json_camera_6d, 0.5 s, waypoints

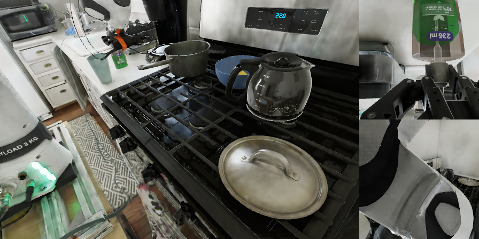R -340 -393 960, -39 12 92, -81 44 -40, 26. Camera 367, -13 -78 -62
{"arm": {"position": [-0.340, -0.393, 0.960], "rotation": [0.446, 0.892, 0.075, -0.808, 0.437, -0.396], "gripper": 0.026}}

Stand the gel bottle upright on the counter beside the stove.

{"arm": {"position": [-0.336, -0.386, 0.955], "rotation": [0.454, 0.889, 0.063, -0.806, 0.440, -0.395], "gripper": 0.000}}
